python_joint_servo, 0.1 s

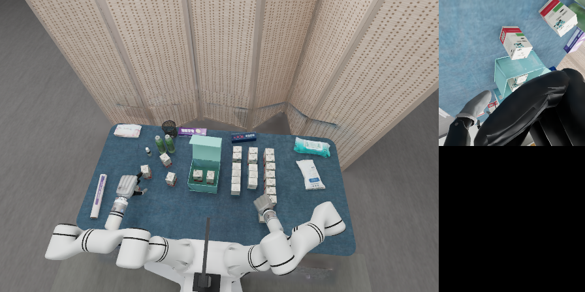R joints 32 -80 -5 -122 138 -71 96, 256 -259 74, -23 -11 -97, 85 47 -25, 65, tips -23 86 132, -31 145 135, -30 88 80, -45 93 66, -61 88 57. L joints 0 -67 -5 -96 92 82 2, 314 353 212, 40 -59 -70, 90 11 42, 52, tips -4 84 133, 11 132 144, 18 90 83, 33 90 74, 51 91 69. Camera -86 -44 1317, 50 4 -86, 7 -100 0
right.servo_j([0.554, -1.394, -0.090, -2.127, 2.413, -1.243, 1.672])
right.gripper.move(0.065)
right.move_thumb(-0.023, 0.086, 0.132)
right.move_index(-0.031, 0.145, 0.135)
right.move_middle(-0.030, 0.088, 0.080)
right.move_ring(-0.045, 0.093, 0.066)
right.move_little(-0.061, 0.088, 0.057)
left.servo_j([-0.007, -1.168, -0.090, -1.682, 1.608, 1.429, 0.034])
left.gripper.move(0.052)
left.move_thumb(-0.004, 0.084, 0.133)
left.move_index(0.011, 0.132, 0.144)
left.move_middle(0.018, 0.090, 0.083)
left.move_ring(0.033, 0.090, 0.074)
left.move_little(0.051, 0.091, 0.069)

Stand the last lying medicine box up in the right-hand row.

right.servo_j([0.342, -1.570, -0.097, -2.059, 2.223, -1.461, 1.711])
right.gripper.move(0.073)
left.gripper.move(0.057)
left.move_thumb(-0.004, 0.085, 0.133)
